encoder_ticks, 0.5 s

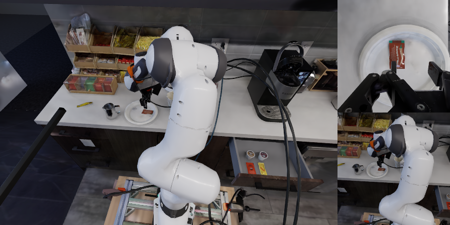R joints -15 23 39 -122 -21 139 -44, 523 226 103, -1 2 -100, -99 16 2, 55. Camera -204 2 852, 67 8 -74, 12 -99 0
1873,2314,2490,662,1809,3627,1547,55

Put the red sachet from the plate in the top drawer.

1930,2378,2448,718,1748,3631,1594,55
